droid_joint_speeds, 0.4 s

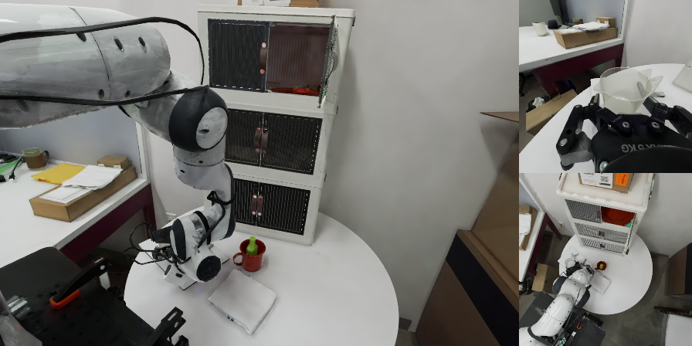R joints -4 83 12 -94 109 127 0, 510 266 45, 32 85 -41, 93 -36 -1, 87. Camera 18 -353 685, 80 43 -41, 50 -86 6

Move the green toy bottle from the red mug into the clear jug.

[-0.11, -0.49, -0.24, -0.30, -0.61, -0.04, 0.22, 0.09]
